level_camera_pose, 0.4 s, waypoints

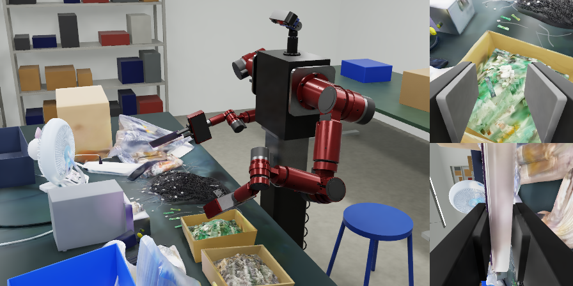R -171 750 2168, -89 28 -35, 26 96 10, 14. L -2 743 1371, -48 64 60, 77 -2 64, 37. Camera 884, 0 34 94, 100 0 0
R457688792411528465526596510014 L499686593452564560577498564037

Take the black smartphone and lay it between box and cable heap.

R460678782417517447514599509000 L498682614466560572573468561044
